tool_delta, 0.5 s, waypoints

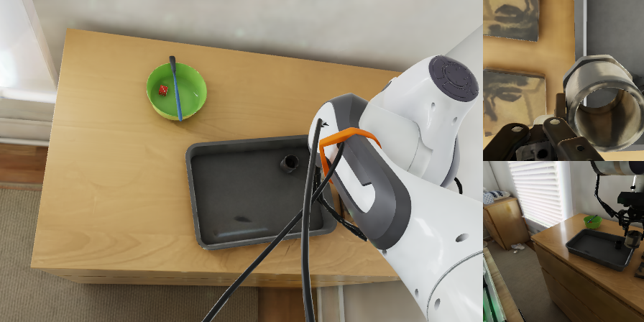R 353 745 260, 0 100 0, -99 0 -13, 54. Camera 850, 22 93 31, 97 -23 0

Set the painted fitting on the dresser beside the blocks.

R462373507500500502460
